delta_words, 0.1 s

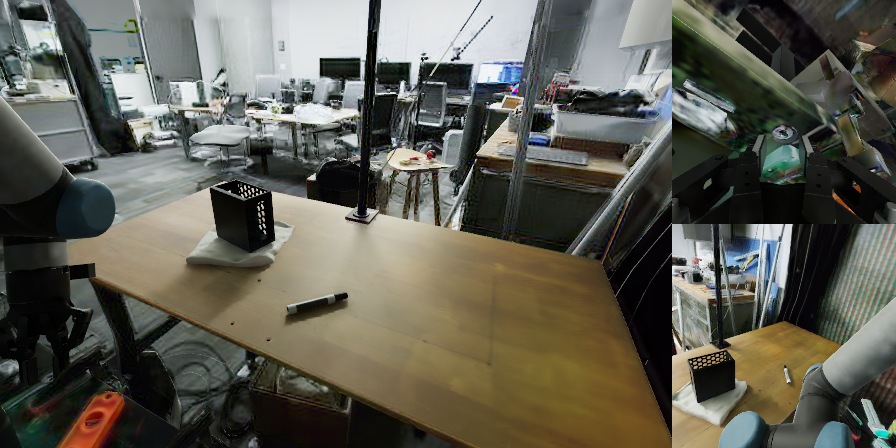R -446 437 364, 12 87 -48, 97 0 24, 31. Camera 425, 1 44 90, 100 -1 0

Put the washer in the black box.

R right 2 down 1 tipaway 0 close 1
